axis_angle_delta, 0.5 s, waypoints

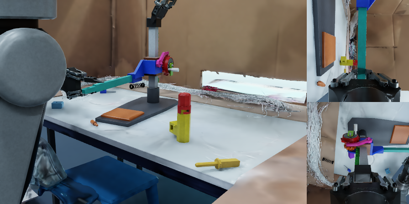R 513 48 281, -15 47 -87, -95 -30 1, 41. L 264 21 104, 28 -96 1, 1 1 100, 20. Camera -270 -672 272, 71 66 -24, 68 -73 1

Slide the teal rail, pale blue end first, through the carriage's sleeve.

right position: 0.1 0.0 0.0; gripper: 0.0
left position: 4.6 1.3 -0.1; rotation: 0.61 -0.71 0.36 0.8; gripper: 0.0
